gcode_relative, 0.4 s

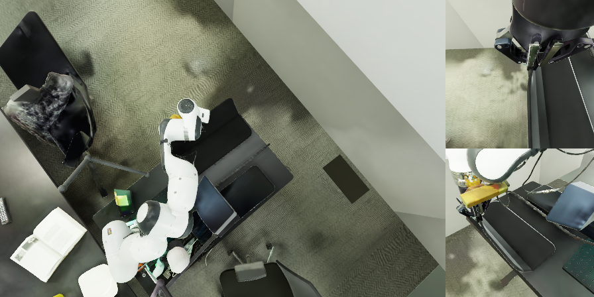R 617 308 165, 3 2 -100, -3 -100 -2, 9. Camera 532 -32 1442, 9 10 -99, 79 -62 1

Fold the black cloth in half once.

G91 G1 X0.0 Y0.6 Z-1.3 A0.1 B0.1 C0.0 S0.3
